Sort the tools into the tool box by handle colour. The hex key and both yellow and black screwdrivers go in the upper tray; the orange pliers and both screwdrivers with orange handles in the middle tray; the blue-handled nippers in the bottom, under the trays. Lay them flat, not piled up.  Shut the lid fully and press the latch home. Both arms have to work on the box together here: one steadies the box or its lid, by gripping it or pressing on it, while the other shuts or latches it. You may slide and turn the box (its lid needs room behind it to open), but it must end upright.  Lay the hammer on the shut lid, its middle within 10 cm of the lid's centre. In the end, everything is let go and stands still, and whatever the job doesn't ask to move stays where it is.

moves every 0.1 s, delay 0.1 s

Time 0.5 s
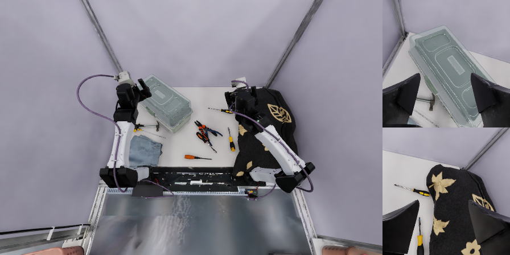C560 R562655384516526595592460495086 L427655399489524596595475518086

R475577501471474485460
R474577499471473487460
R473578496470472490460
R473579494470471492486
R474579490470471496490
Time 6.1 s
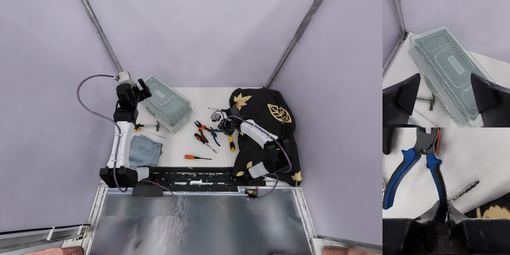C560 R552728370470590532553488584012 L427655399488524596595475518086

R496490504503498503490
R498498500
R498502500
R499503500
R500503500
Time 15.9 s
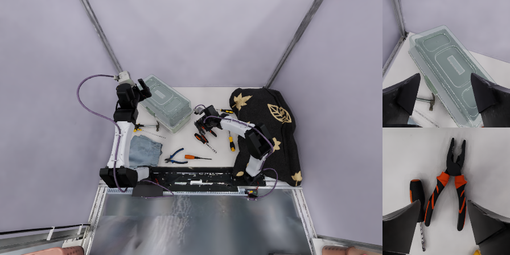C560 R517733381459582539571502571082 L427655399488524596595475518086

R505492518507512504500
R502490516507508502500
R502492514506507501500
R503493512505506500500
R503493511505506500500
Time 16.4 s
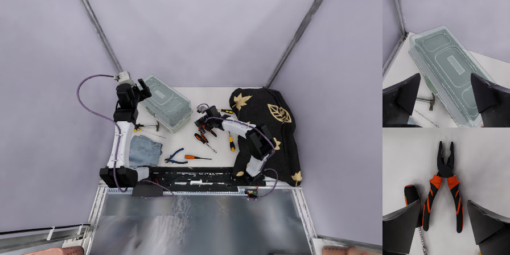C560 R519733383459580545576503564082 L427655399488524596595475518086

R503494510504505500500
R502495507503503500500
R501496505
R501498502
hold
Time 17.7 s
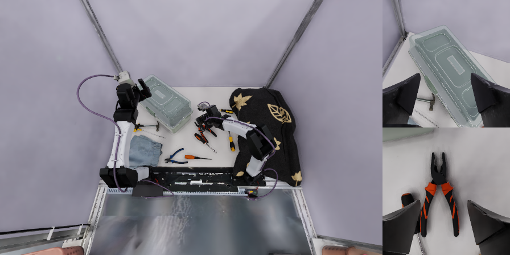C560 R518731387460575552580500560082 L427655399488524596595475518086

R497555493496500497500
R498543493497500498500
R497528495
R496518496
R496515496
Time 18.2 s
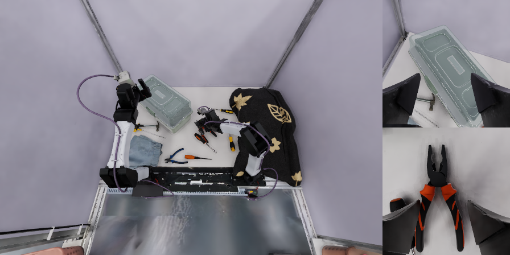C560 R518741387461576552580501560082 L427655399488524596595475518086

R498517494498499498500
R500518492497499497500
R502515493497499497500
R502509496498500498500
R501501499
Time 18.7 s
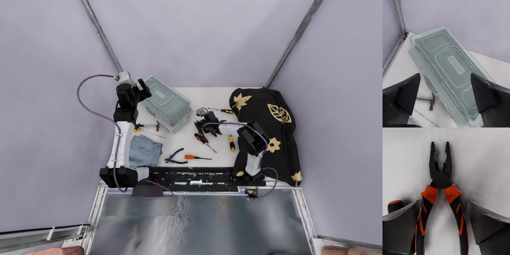C560 R517745386461577551580500560082 L427655399488524596595475518085

hold
hold
R500499500499500500460
R500499500499500500460
R500499500500500500460
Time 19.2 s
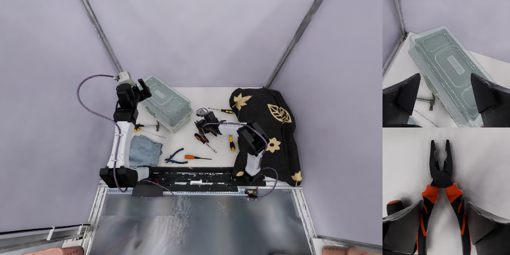C560 R517745386462577551580500560063 L427655399488524596595475518085

R501499500500499500460
R501499500500499500460
R501499500500499500460
R501492500
R500485500
R500476499
R500466499
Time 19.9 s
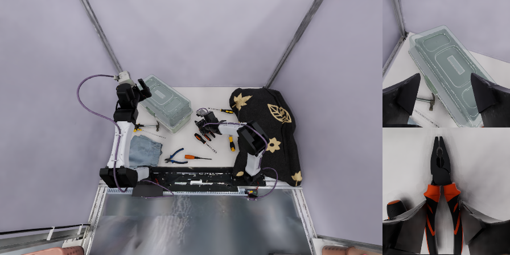C560 R517745386462577550580500560054 L427655399488524596595475518085

R499467500
R497467504502499502490
R492468510505499504490
R491468513507500506490
R489468514508499506490
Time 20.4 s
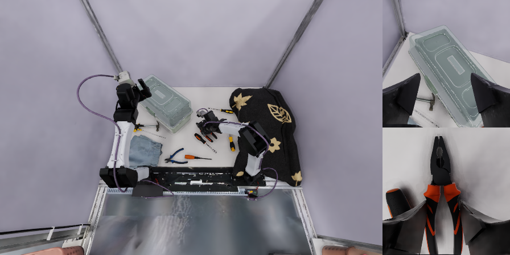C560 R520745382466583545580500560054 L427655399488524596595475518085

R489468514508499506490
R489469514508499506490
R490473514508500506490
R493483510506500504490
R496495506503500502490
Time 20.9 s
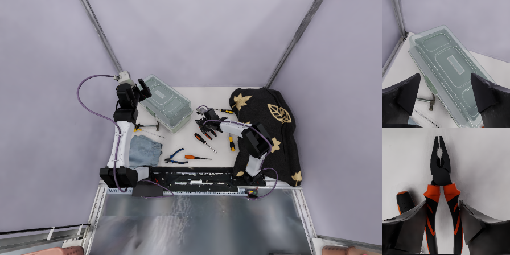C560 R518737385463579549580500560054 L427655399488524596595475518085

R498503503
R499505502
R498505502
R499505501
R500505500
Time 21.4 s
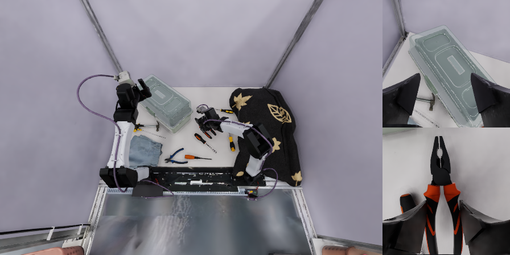C560 R517735386462577551580500560054 L427655399488524596595475518085

R501506500
R501506499
R501507499
R501506498
R500504499
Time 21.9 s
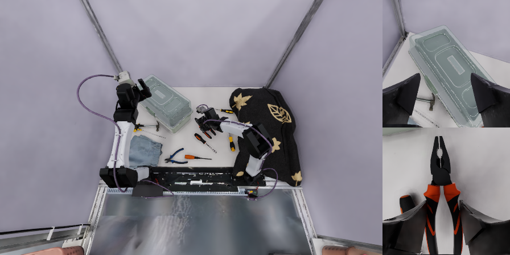C560 R517736386462577551580500560054 L427655399488524596595475518085

hold
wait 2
R500488500
R500477500
R500462498
R500450496500499500490
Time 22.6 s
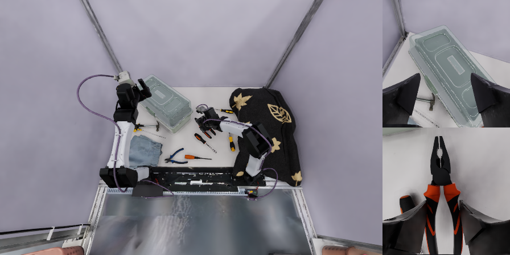C560 R517735386462578550580500560054 L427655399488524596595475518085

R493455470498491499490
R484462446497483497490
R476484427496476496490
R471504418494471495490
R473520425494472496490
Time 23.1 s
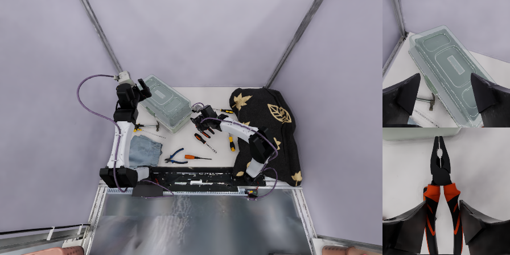C560 R509722377456577545571499571054 L427655399488524596595475518085

R479528435495476497490
R482523449498480500490
R480515460501483504490
R483515473503487505490
R488518481503490505490
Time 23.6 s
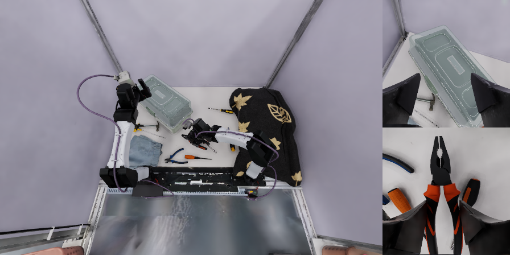C560 R499731356447580528548501587054 L427655399488524596595475518085

R494520489502494503490
R499521493501496502490
R500521494
R502522493
R503521492
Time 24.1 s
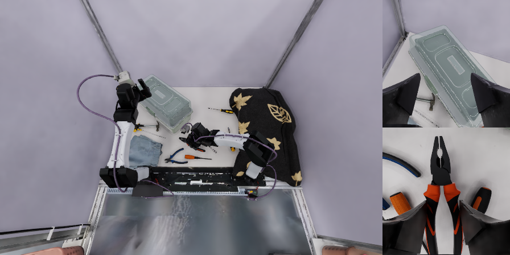C560 R496736354443577529544499590054 L427655399488524596595475518085

R503521492
R504520491
R504519491498498499490
R505516491498498499490
R504513491498498499490
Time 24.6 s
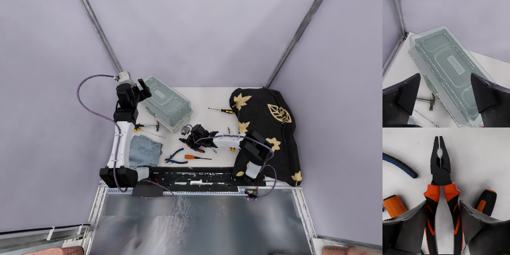C560 R496740354442576529544499590054 L427655399488524596595475518085

R505511491498498499490
R505510490498498499490
R506510490497498498490
R506511489497498498490
R506509490497498498490
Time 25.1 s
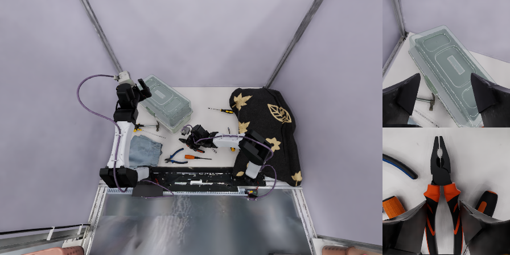C560 R496741354442576529544499590054 L427655399488524596595475518085

R504507492498498498490
R501503496
hold
hold
hold
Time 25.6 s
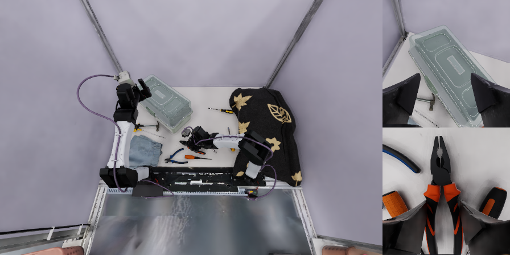C560 R497743352442577526542500591054 L427655399488524596595475518085

hold
R501500500500501500514
R500499500500501500510
R500499500500501500510
hold
R503501499
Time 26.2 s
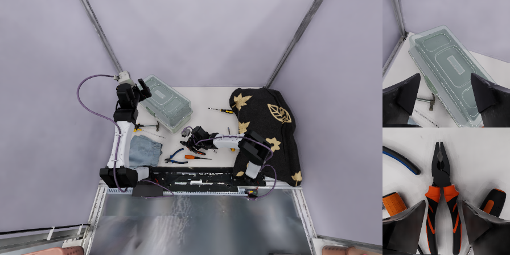C560 R496743352441577527542500591064 L427655399488524596595475518085

R503501500
R503490500
R503479499
R504465506499499498500
R505452513499498498500
R514455537499497495500
R527468556497495491500
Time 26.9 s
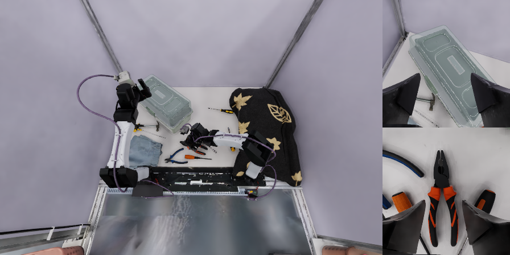C560 R494733354441577526541500591064 L427655399488524596595475518085

R542485569496495489500
R549501568494493487500
R554514557492491487487
R554513551491489490487
R556510549492489493491
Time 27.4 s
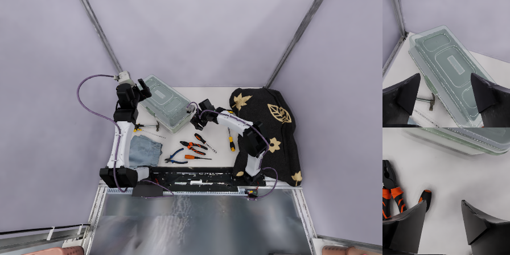C560 R507723386446580528541496591056 L427655399488524596595475518085

R559509549492489496500
R565512543492490498500
R568516537491491499500
R570518529491491501500
R569517525492492503500
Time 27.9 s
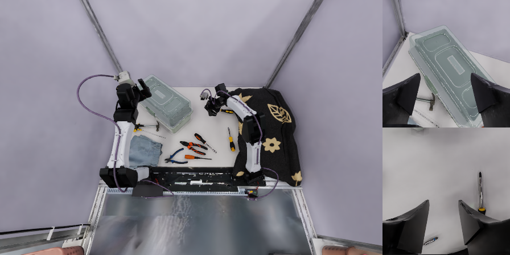C560 R532723411448582525537496593051 L427655399488524596595475518085

R565517519494492504500
R561516514495492506500
R552516508496492507500
R544516505496492508500
R534517500496492508500
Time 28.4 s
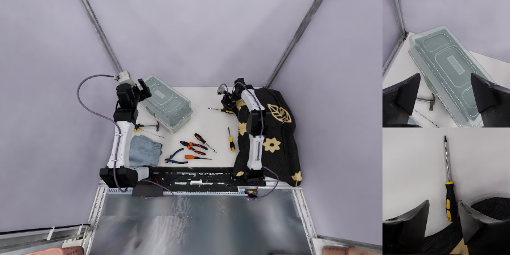C560 R558727424445580524535496594051 L427655399488524596595475518085

R525517498496492508500
R513514493495493507500
R503510490495494506500
R497507487494496505500
R496505487494497505500
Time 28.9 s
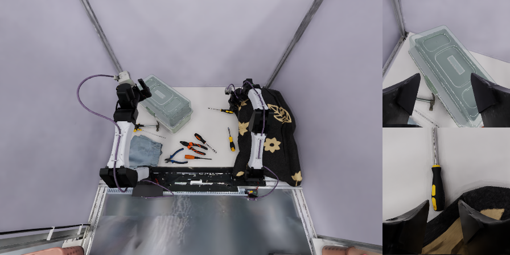C560 R568730427441578522530496595051 L427655399488524596595475518085

R496505488494498505500
R497505489494498504500
R497505491495499504500
R498505493496499502500
R499504495
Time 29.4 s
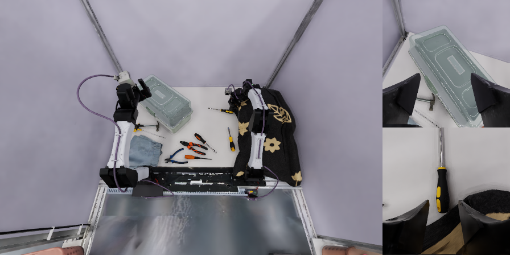C560 R567731425438576519528499596051 L427655399488524596595475518085

R501502497
R501502499
R502502500
R502501501
R502501501
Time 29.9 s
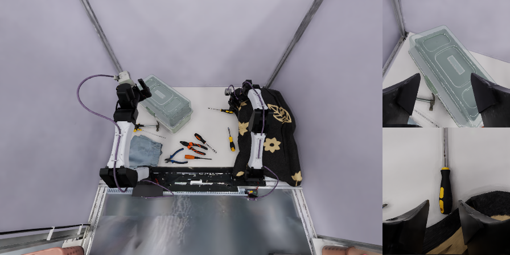C560 R567731424437576517527501596051 L427655399488524596595475518085

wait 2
R501509501500502500500
R501518501
R501527501500504500500
R501530502501505500500
R501529505502506500500
R502524509503506499500
R502511511505505499500
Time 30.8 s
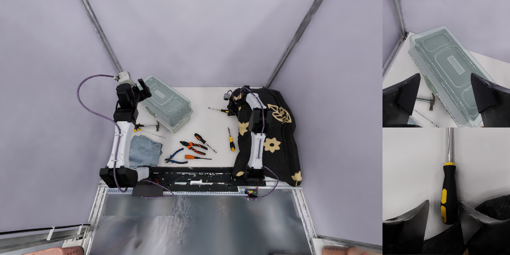C560 R566744422437576515529505595051 L427655399488524596595475518085

R502503510504504499500
R502502505502503499460
R502502502500503498460
R502502500500503498460
R502502500500503498472
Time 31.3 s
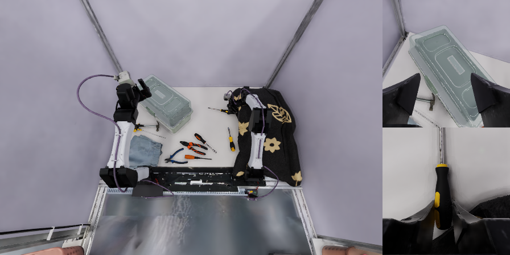C560 R566745424437575519531502595028 L427655399488524596595475518085

R502502500500502498472
R502502500500502498472
R502489499
R502476499
R497463489499503496490
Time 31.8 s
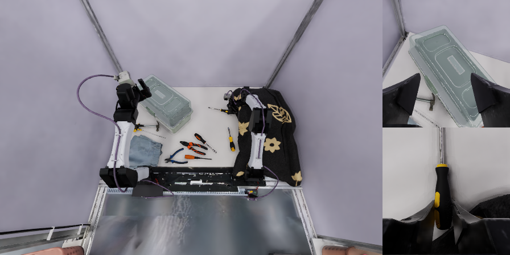C560 R566745425437575521533502594028 L427655399488524596595475518085

R491451480499505494490
R480440463499508492490
R468432450500509492490
R461433441502509493490
R461439442505510495490
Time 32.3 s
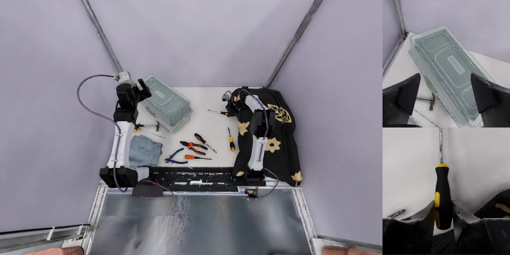C560 R562735411444581518539507592028 L427655399488524596595475518085

R470455441505514497490
R477467440504517498490
R482479441504518499490
R483484443506518501490
R485492446508516503490
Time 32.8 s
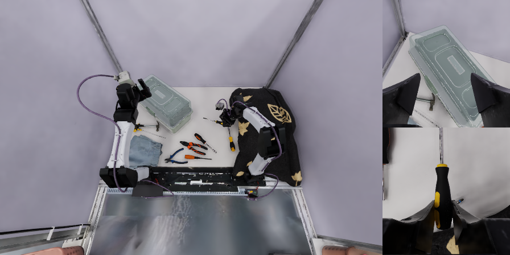C560 R550724381451584523551506586028 L427655399488524596595475518085

R488498449509515504490
R491504458509514504490
R492507466509513504490
R493506478510511504490
R494504486510510505490
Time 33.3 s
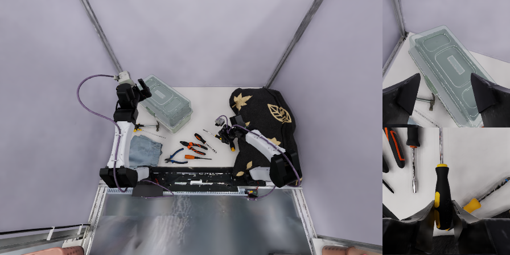C560 R547730355454583531562505579028 L427655399488524596595475518085

R494502494511509505490
R494502497511508506490
R494511503511506505490
R494520508510505504490
R494518513509503503490
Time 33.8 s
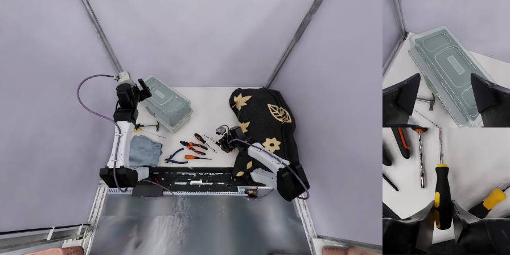C560 R548737346454580538567504574028 L427655399488524596595475518085

R492512517509502503490
R491501519509501504490
R492500517508501503490
R494499513506501502490
R495499512506501502490
